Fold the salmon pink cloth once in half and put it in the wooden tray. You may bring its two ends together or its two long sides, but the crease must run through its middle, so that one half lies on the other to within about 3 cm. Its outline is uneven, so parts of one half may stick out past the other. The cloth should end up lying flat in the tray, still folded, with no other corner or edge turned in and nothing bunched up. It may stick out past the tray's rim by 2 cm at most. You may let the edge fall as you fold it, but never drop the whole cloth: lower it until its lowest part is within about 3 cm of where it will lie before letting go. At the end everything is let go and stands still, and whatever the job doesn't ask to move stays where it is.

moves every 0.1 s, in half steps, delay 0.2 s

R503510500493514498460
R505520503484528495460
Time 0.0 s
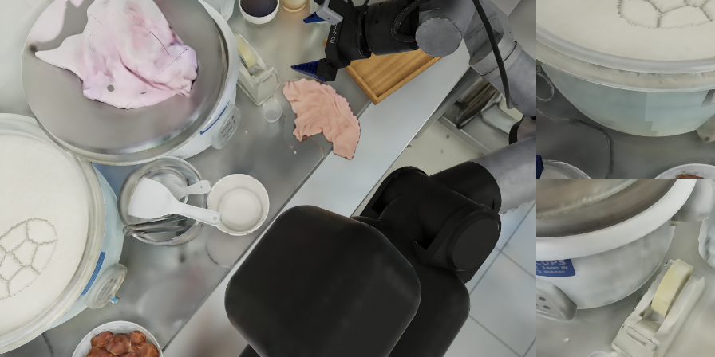C576 R512695369420557520524499597104e614665312 L391694206459557571587502549103e474661123

R504522499482528494460
R504522499484528495460
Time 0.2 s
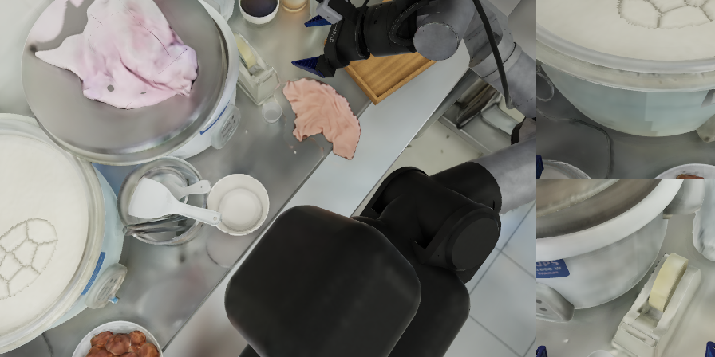C576 R512697370423559525535505594069e614663312 L391694206459557571587502549103e474661123

R506522498484528495473
R506522498482530494490
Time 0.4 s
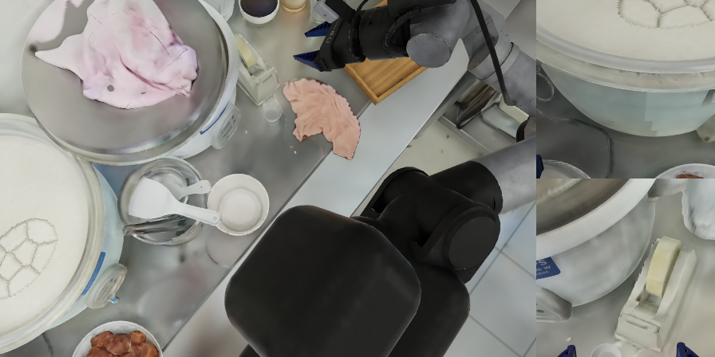C576 R513699370428562529545511588040e615660312 L391694206459557571587502549103e474661123

R506522501482530494500
R504522499484528492500
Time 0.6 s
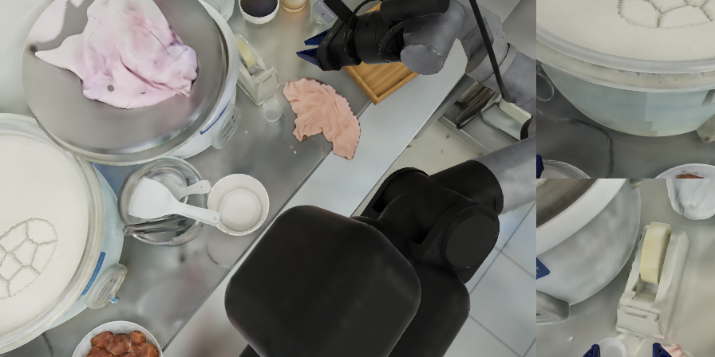C576 R514702371433566533556516581030e614658313 L391694206459557571587502549103e474661123

R506524498482528494500
R506524498482528494500
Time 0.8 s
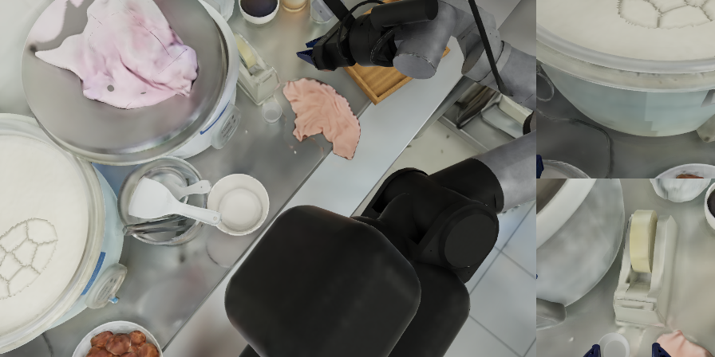C576 R514704371438570537566520573030e613655315 L391694206459557571587502549103e474661123

R507526499482530494500
R506524498482528494500
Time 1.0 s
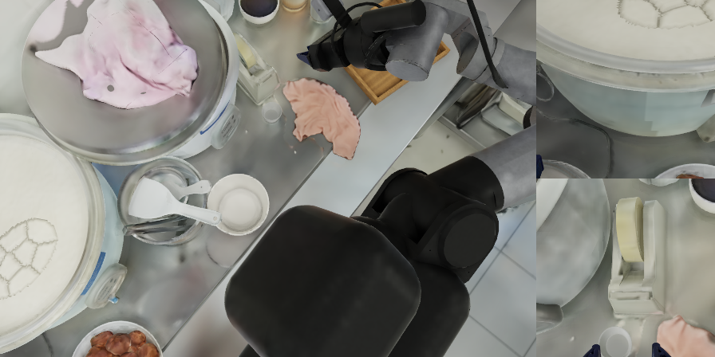C576 R515706371444573538574523563030e612653318 L391694206459557571587502549103e474661123

R507524499482528494500
R507522502482530494500
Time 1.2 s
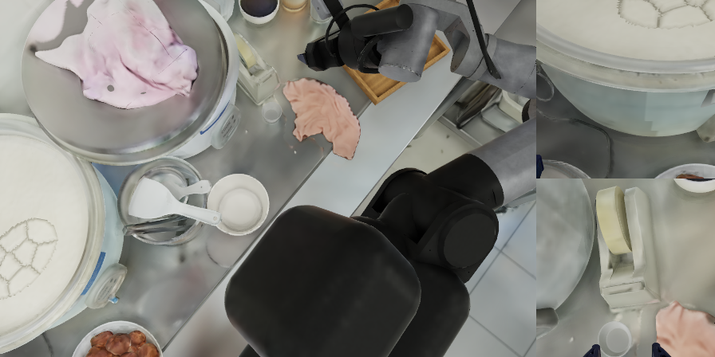C576 R516709371450577539581526553030e610651320 L391694206459557571587502549103e474661123

R507522502482530494500
R505522503485530494500
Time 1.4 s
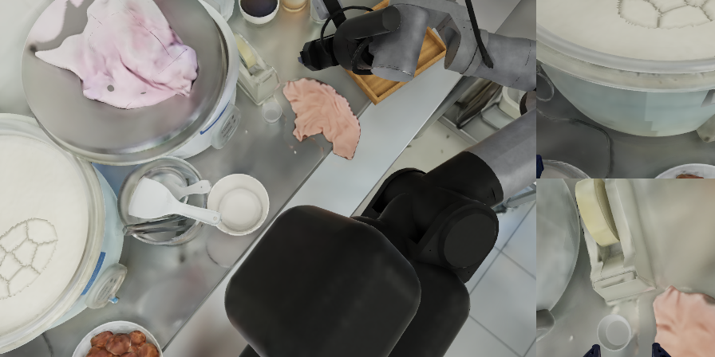C576 R517711371456581539587527541030e607648323 L391694206459557571587502549103e474661123

R508522504484530495500
R507522502482530494500
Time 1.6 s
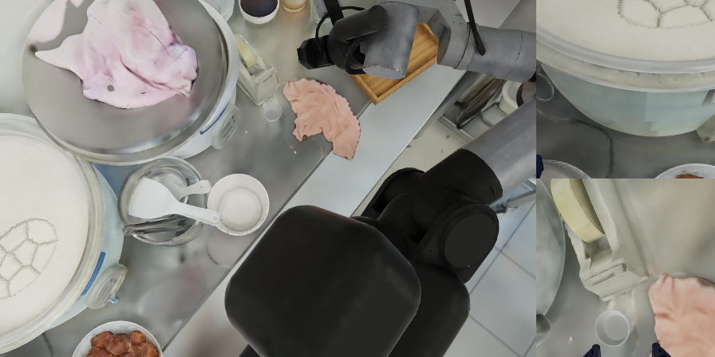C576 R517714371463584539592528528030e605646326 L391694206459557571587502549103e474661123

R508522504482530494500
R507522502482530494500
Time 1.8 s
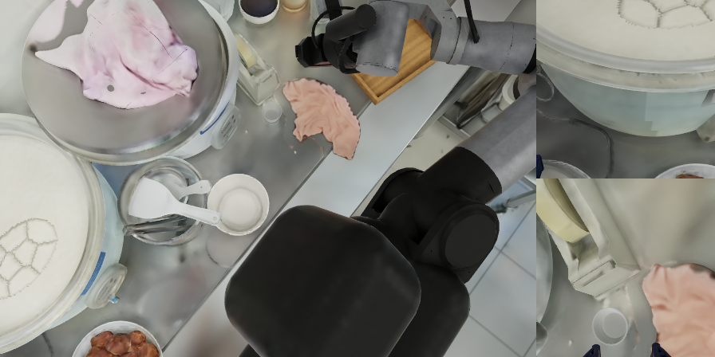C576 R518716371469588537595528515030e601643329 L391694206459557571587502549103e474661123

R508522504482532494500
R508522504482530494500
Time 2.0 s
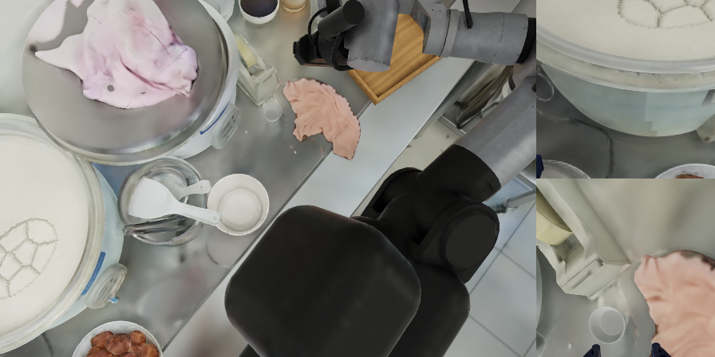C576 R519719371475591533596526502030e598640331 L391694206459557571587502549103e474661123

R508522504482530494500
R508522504484532495500
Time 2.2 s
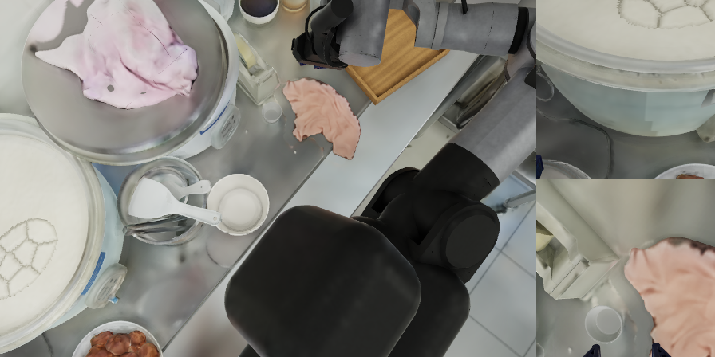C576 R520721371480593530597524489030e594637334 L391694206459557571587502549103e474661123

R508522504484532495500
R510524503482532494500
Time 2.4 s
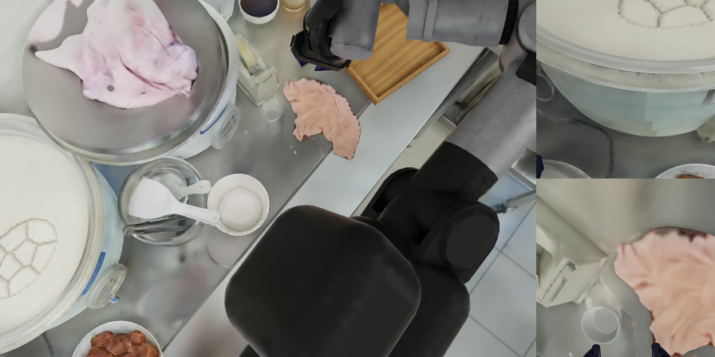C576 R520723371485596526595521476030e590635335 L391694206459557571587502549103e474661123

R508522504482532494500
R509522505482530494500
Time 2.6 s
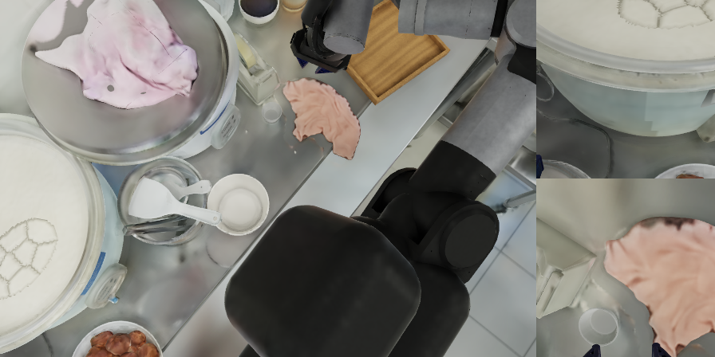C576 R521726371491598519591516461030e584632337 L391694206459557571587502549103e474661123

R509522505484528495500
R509518505486526495500
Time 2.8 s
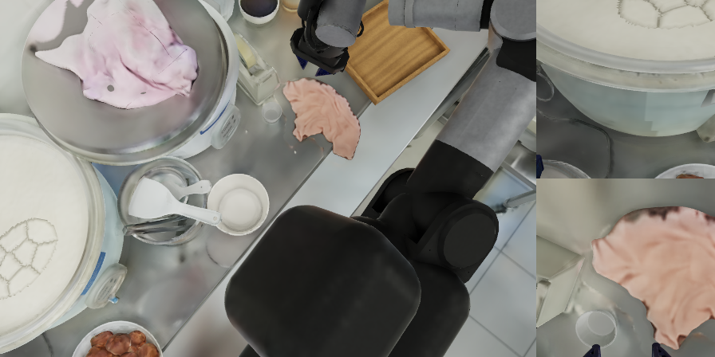C576 R521728371494599514587512453030e581630339 L391694206459557571587502549103e474661123

R508514504489520496500
R505508503495510497500
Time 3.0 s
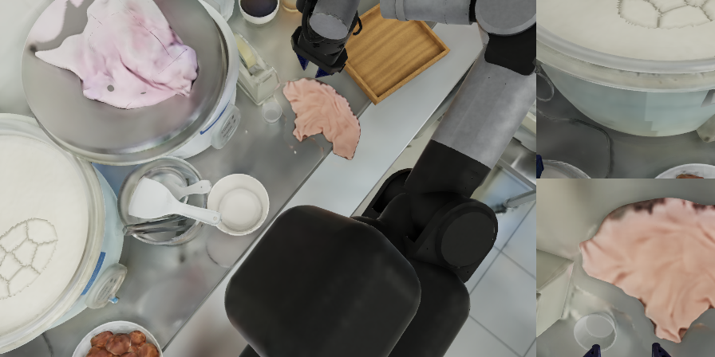C576 R522730371496600509582508444030e578629340 L391694206459557571587502549103e474661123

R505508503496508498500
R503510500493512498500
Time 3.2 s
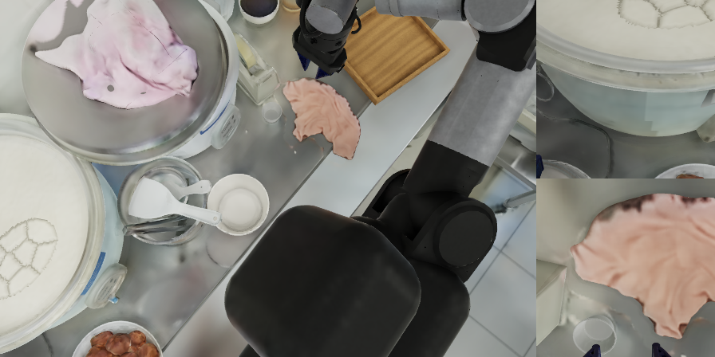C576 R523730372498600507580506440030e576629340 L391694206459557571587502549103e474661123

R504510502492514496500
R505510503493514498500
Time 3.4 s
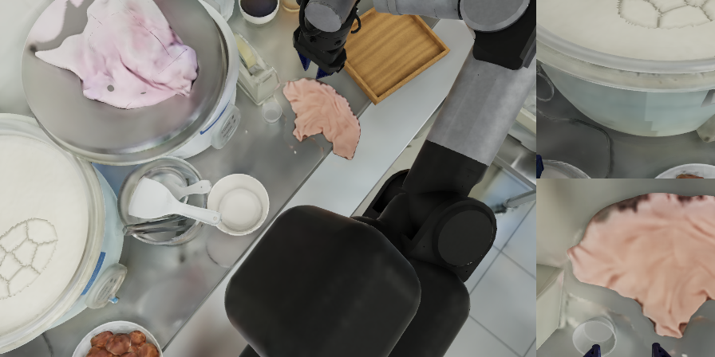C576 R523731371499600504577504437030e574629341 L391694206459557571587502549103e474661123

R505510503495512497500
R504506502496506498500
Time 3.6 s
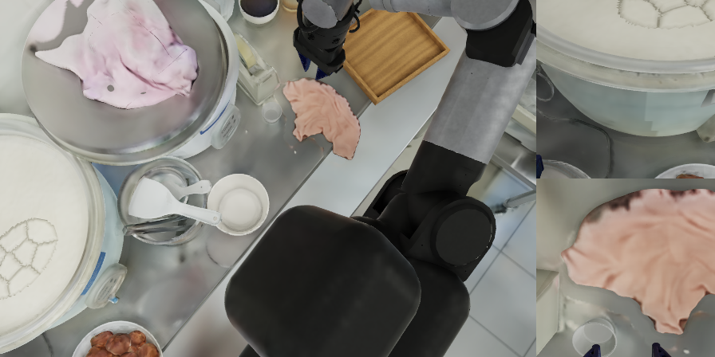C576 R523732372499600501574501433030e572628341 L391694206459557571587502549103e474661123

hold
hold
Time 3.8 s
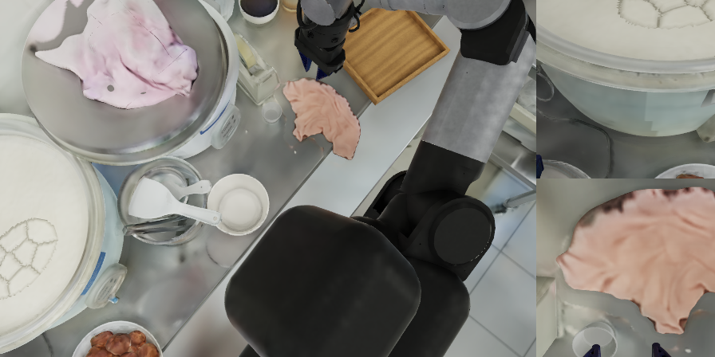C576 R523733372500600500572500431030e571629341 L391694206459557571587502549103e474661123

hold
hold
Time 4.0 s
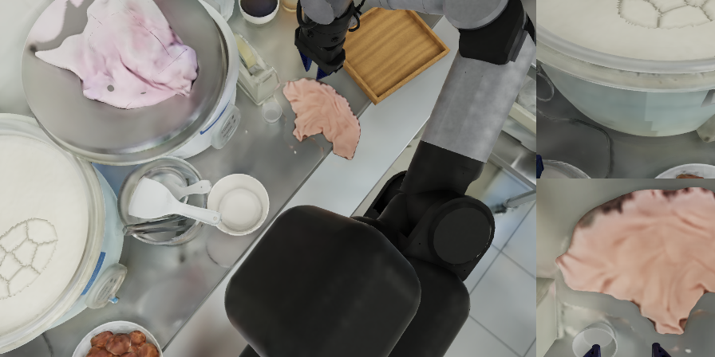C576 R523733372500600500572500431030e570629342 L391694206459557571587502549103e474661123

R494528512500512500500
R491554525500524500500
R497548522502520499500
R498550524502522499500
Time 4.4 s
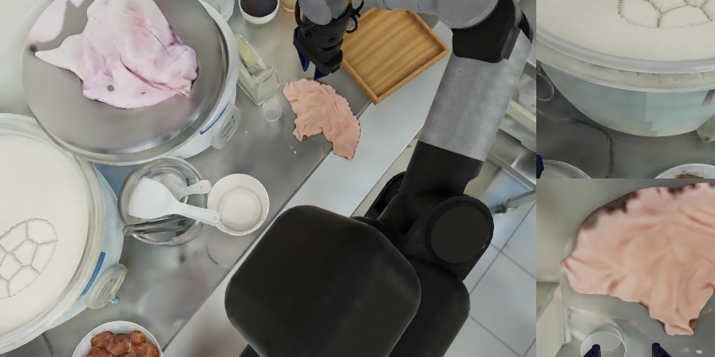C576 R522738374499600499566500425030e567630343 L391694206459557571587502549103e474661123

R493560526500526500500
R497548522500520497500
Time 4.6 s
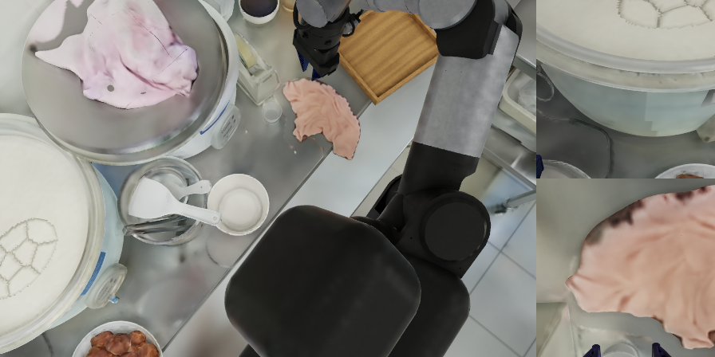C576 R521743376499600500560500420030e562632344 L391694206459557571587502549103e474661123

R494548522500522497500
R488552524500524500500
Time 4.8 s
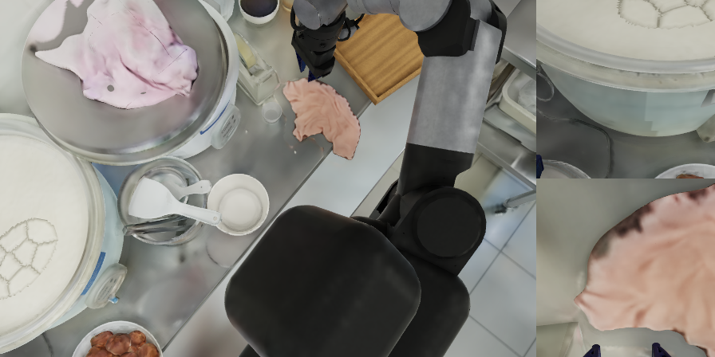C576 R521749379500600500553500415030e558635345 L391694206459557571587502549103e474661123

R496548521502520499500
R498538517502514499500
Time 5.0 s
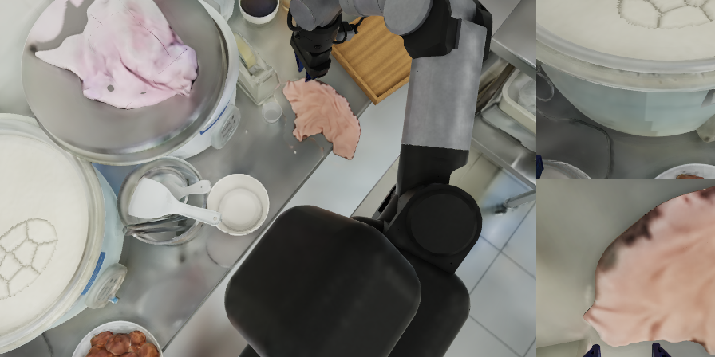C576 R519754381500600499545499411030e554638346 L391694206459557571587502549103e474661123

R496532511500508500500
R497528510
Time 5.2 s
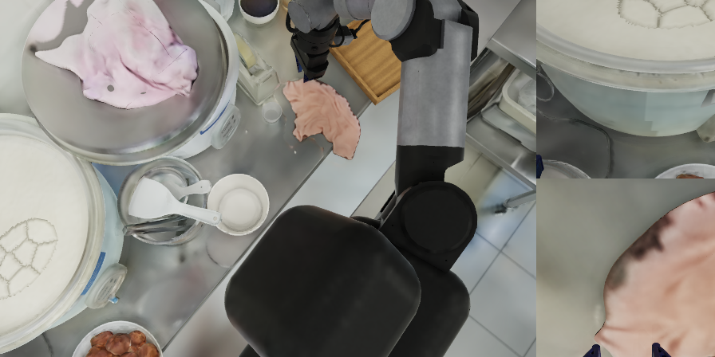C576 R519758383500600500539500408030e552641347 L391694206459557571587502549103e474661123

R498524507500504500500
R498514504
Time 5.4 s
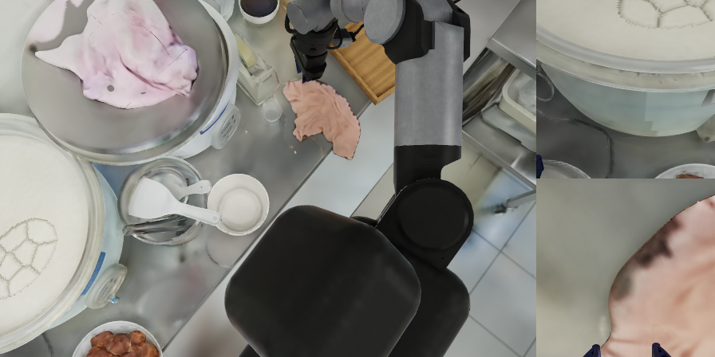C576 R519761384500600500538500408030e550644347 L391694206459557571587502549103e474661123

R498510501
R497512500
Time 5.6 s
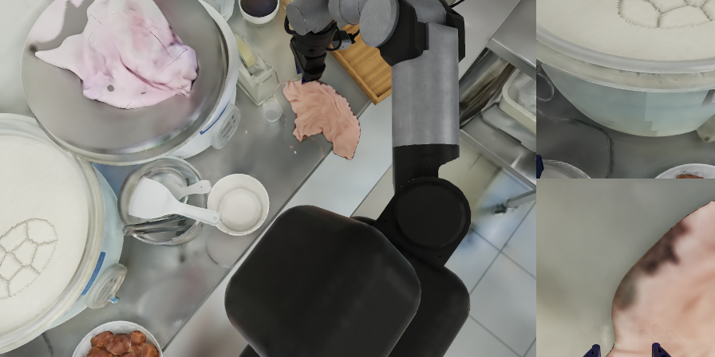C576 R519763384500600500537500407030e550645348 L391694206459557571587502549103e474661123

R497512500
R497512500
